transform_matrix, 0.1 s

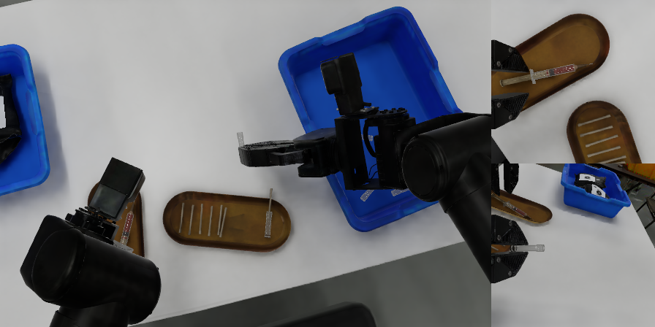R 439 -58 108, 30 70 -65, 22 -71 -67, 8. L 343 177 51, 1 -2 -100, -63 -78 1, 26. Camera 255 -4 1021, 18 -5 -98, -25 -97 0
right matrix: 0.929 0.218 0.298 0.439 -0.059 -0.708 0.703 -0.058 0.365 -0.671 -0.645 0.108; gripper: 0.008
left matrix: 0.775 -0.632 0.011 0.343 -0.631 -0.775 -0.018 0.177 0.020 0.007 -1.000 0.051; gripper: 0.026

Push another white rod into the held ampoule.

right matrix: 0.929 0.218 0.299 0.439 -0.059 -0.709 0.702 -0.058 0.365 -0.670 -0.646 0.108; gripper: 0.000
left matrix: 0.437 -0.898 0.039 0.347 -0.899 -0.438 -0.014 0.154 0.030 -0.029 -0.999 0.051; gripper: 0.022
